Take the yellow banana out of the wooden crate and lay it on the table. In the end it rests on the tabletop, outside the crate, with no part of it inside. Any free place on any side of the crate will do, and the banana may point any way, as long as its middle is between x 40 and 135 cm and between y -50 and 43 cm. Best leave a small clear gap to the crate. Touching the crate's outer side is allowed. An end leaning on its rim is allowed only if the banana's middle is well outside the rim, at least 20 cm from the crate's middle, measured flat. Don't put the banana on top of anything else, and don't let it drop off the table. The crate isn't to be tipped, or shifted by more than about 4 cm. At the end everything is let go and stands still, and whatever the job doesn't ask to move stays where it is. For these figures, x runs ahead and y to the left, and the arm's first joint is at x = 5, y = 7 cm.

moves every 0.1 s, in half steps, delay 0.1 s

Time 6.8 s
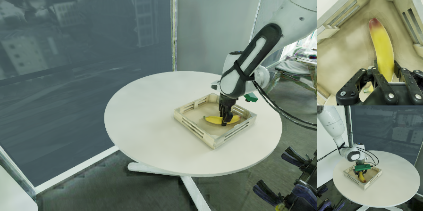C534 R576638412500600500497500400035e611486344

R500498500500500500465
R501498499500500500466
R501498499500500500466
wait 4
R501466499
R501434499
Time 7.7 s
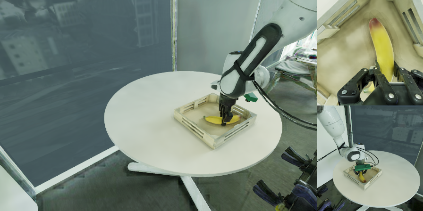C534 R576637412500600500497500400034e611484343

R513392510
R525364518
R547378532
R564406541
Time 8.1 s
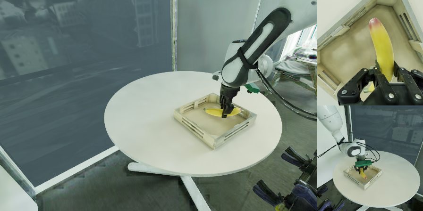C534 R576622416498600501496501400034e615478340

R575436550
R560468537496498496490
R557486542496498496490
R555494552496498496490
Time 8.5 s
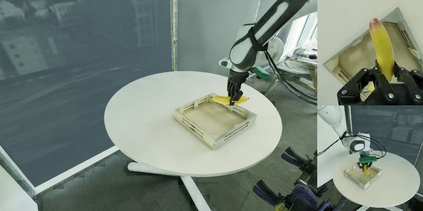C534 R586614423498600501496501400034e621473338

R561496566496498496490
R550500558496498496490
R551506565496498496490
R552512569496498496490
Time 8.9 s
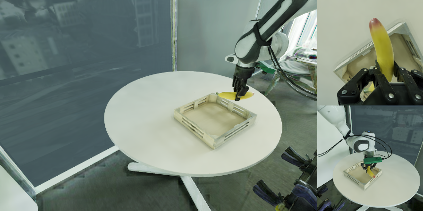C534 R595612430498600501496501400034e624474341

R559514576496498496490
R548514565496500496490
R551516568
R551516570
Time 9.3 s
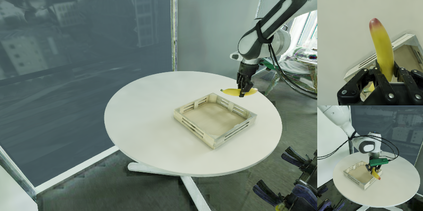C534 R603612438498600501496501400034e627477345

R558518578
R545516565
R545534565
R544550563
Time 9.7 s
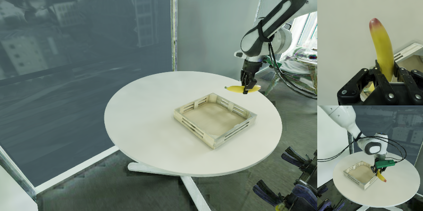C534 R611613446499600501496501400034e629481349

R545564567
R540582559
R529590547
R516590537
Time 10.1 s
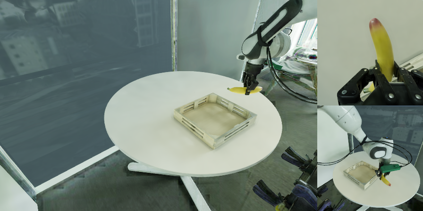C534 R618621452499600501496501400034e631488355

R504580530
R497568528
R495556527
R495546524
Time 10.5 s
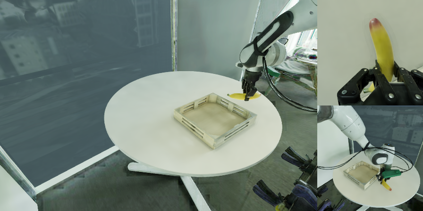C534 R619631453500600499497499400034e630495359

R497538523
R498534521
R497532520
R497534520
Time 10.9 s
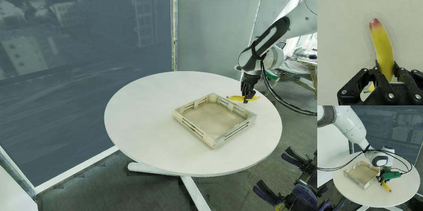C534 R619634454500600499497499400034e630498360

R498534518
R498532518
R498526518
R497522517
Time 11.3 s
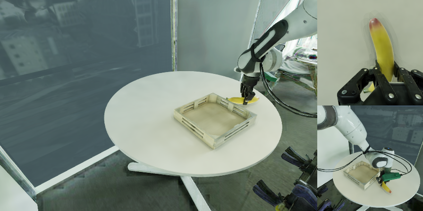C534 R619637454500600499497499400034e630499361

R497518517
R497516517
R497514517
R497514517
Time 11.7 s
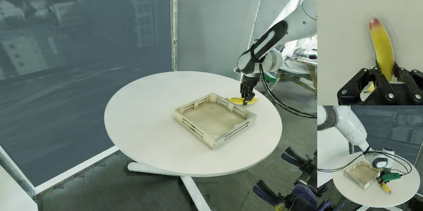C534 R619637455500600499497499400034e630500361

R498514513
R498512510
R500508506
hold
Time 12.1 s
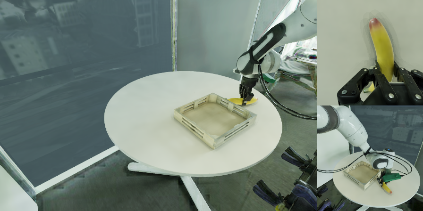C534 R618639456500600500497500400034e630502362

hold
R502498496
R500498494
R500498494
R500498494
R500498494
R500498494
R500498494
R500498494
R500498494499500499526
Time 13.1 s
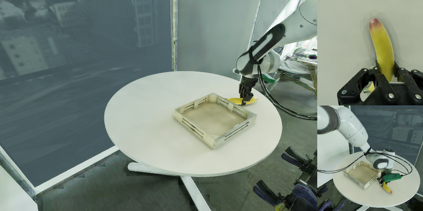C534 R618639457500600500497500400034e630503362

R500498494499500499526
R500498494499500499526
R500498497500500500518
R501498499501500499508
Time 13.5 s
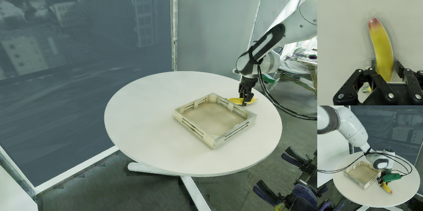C534 R618639456500600499497499400060e630503362

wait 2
R501496501
R501496501
R501496501
R501496501
R501496501
R504464502501500499528
R504432502501500499528
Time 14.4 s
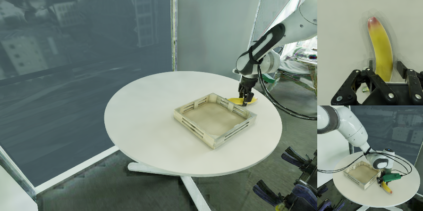C534 R618638456500600500497500400063e630501362

R504388499500500500524
R503356494499500499515
R505348487496500498505
R505354482
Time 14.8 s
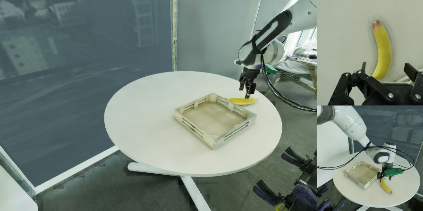C534 R618621459499600502498502400088e631492358

R506404480494502497500
R506452480494502497500
R506490483494502497500
R505510487494502497500
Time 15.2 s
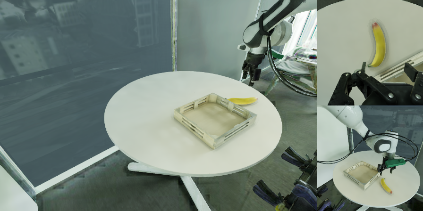C534 R618607457499600502498502400088e632484353

R506512492
R503506497
R503504500
R501502504
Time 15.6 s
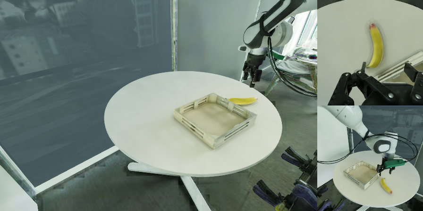C534 R618609456500600500498500400088e632484352

R500502506
R498502507
R498502507
R498502507
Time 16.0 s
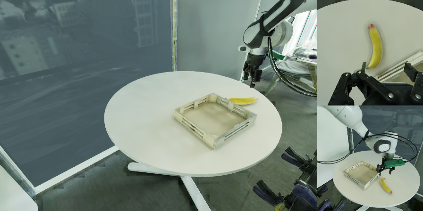C534 R618608456500600499497499400088e632484352

R500504506
R500504506
hold
hold
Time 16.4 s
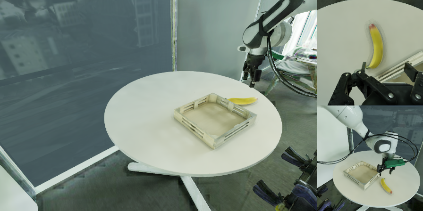C534 R618609456500600500497500400088e631485353

hold
hold
hold
hold
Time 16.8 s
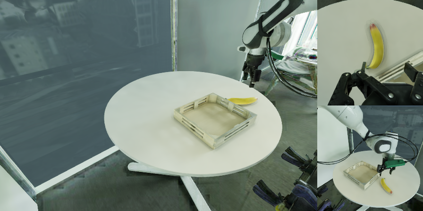C534 R618609457500600500497500400088e631485353

hold
hold
hold
hold
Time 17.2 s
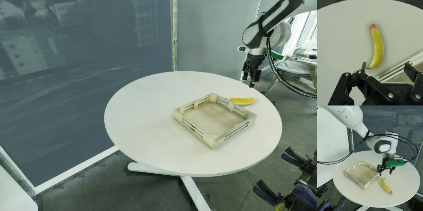C534 R618609457500600500497500400088e631485353

hold
hold
hold
hold
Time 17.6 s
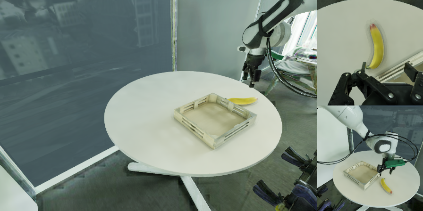C534 R618609457500600500497500400088e631485353

hold
hold
hold
hold
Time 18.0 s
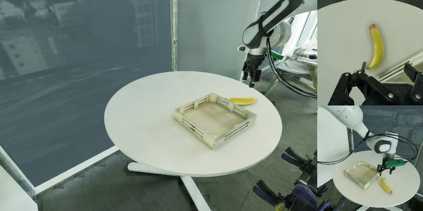C534 R618609457500600500497500400088e631485353

done
